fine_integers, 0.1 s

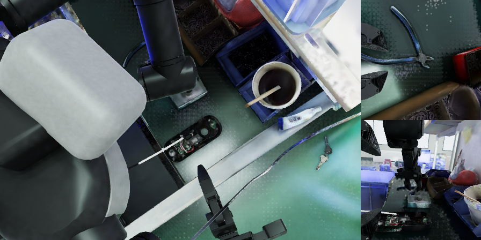R 230 -141 178, 26 92 -29, 5 -31 -95, 92. L 329 216 20, 16 47 -87, 95 -33 0, 36. Camera 132 -191 1111, 13 19 -97, 83 -56 0
23031,-14105,17755,-18687,1307,-2805,9240,32901,21561,1976,-22604,-16086,-5998,3602

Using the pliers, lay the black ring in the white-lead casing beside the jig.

23045,-14095,17740,-18685,1318,-2807,9211,33110,21597,5150,-22594,-16125,-6106,4968
